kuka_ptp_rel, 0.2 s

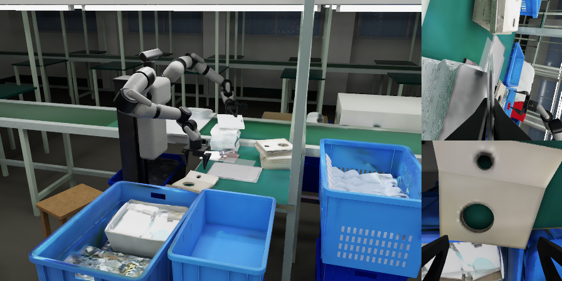R joints -54 72 -75 -140 -7 59 -57, 303 -189 106, 0 -2 -100, 100 -2 0, 89. L joints -47 94 -68 -78 114 55 -57, 322 416 181, 54 -72 -44, 27 -34 90, 5. Camera 898 -1663 812, -31 89 -34, 94 33 0

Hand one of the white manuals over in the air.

L: PTP_REL {A1 0.13, A2 2.02, A3 -2.76, A4 -2.04, A5 2.64, A6 -2.87, A7 0.34}
L: GRIP(0.0)
